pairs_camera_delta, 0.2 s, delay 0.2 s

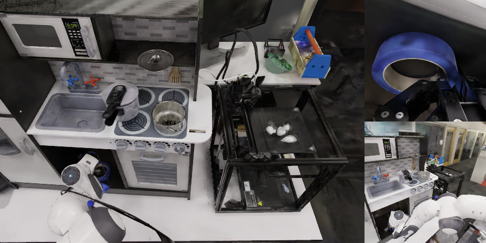R -459 259 1273, -15 18 97, -96 20 -18, 17. Camera 1249, 1 -64 -77

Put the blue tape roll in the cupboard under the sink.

position x=+3 y=-5 z=+6 rotation rx=+0.3 ry=-0.2 rz=+0.0 grip=-17
